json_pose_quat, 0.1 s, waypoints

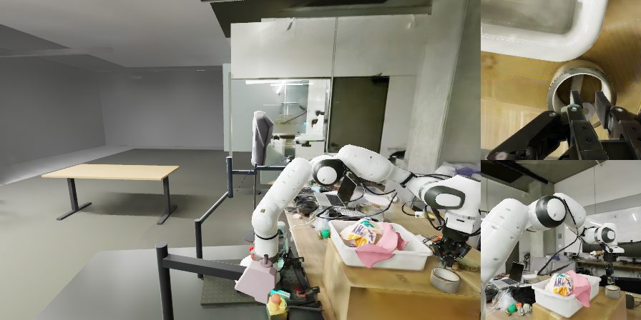R 666 -200 349, -4 -1 -100, 100 7 -4, 16. Camera -115 -976 913, -1 98 -20, 100 1 0
{"arm": {"position": [0.666, -0.200, 0.349], "rotation": [0.012, -0.682, -0.731, 0.015], "gripper": 0.016}}

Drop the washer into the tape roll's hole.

{"arm": {"position": [0.664, -0.206, 0.339], "rotation": [0.008, -0.681, -0.731, 0.030], "gripper": 0.000}}
